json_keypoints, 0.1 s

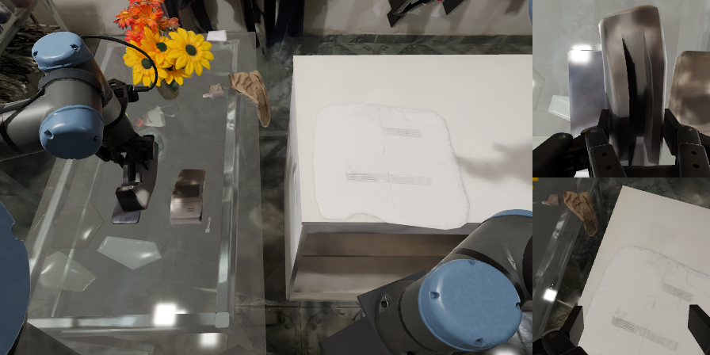R 372 -375 469, 46 -2 -89, -3 -100 1, 88. L 510 148 137, 0 0 -100, -29 -96 0, 46. Camera 19 -13 749, 49 -16 -85, -33 -94 -1
{"right": {"points": [316.6, -372.9, 575.3, 373.3, -321.4, 468.4, 370.2, -428.9, 469.1]}, "left": {"points": [510.8, 148.7, 257.1, 500.6, 116.8, 137.2, 519.9, 180.1, 137.0]}}

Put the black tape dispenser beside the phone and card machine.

{"left": {"points": [485.5, 138.3, 258.1, 480.3, 125.6, 138.2, 489.5, 150.6, 138.1]}}
